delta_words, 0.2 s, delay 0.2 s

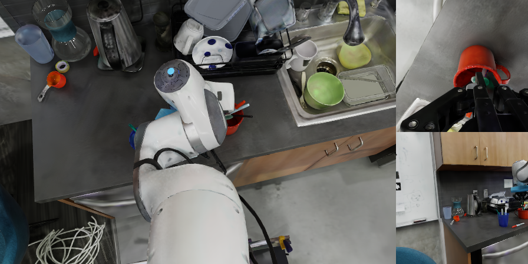R 49 780 343, 28 95 15, -69 8 72, 10. Camera 932, 1 93 36, 100 -1 0

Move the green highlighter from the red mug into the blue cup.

R left 54 up 62 near 17 tipnear 1 cw 2 tipleft 6 close 10
